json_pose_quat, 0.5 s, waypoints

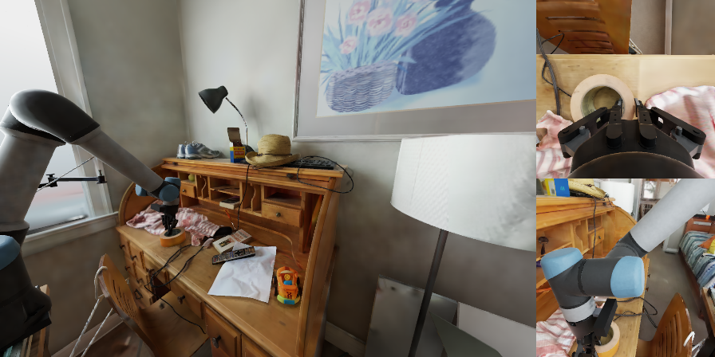R 465 140 42, -21 0 -98, -1 100 1, 22. Camera 93 -732 509, 84 50 -21, 51 -86 0
{"arm": {"position": [0.465, 0.140, 0.042], "rotation": [0.105, 0.004, -0.994, -0.002], "gripper": 0.022}}

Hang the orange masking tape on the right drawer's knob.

{"arm": {"position": [0.467, 0.096, 0.138], "rotation": [0.044, 0.004, -0.999, 0.000], "gripper": 0.000}}
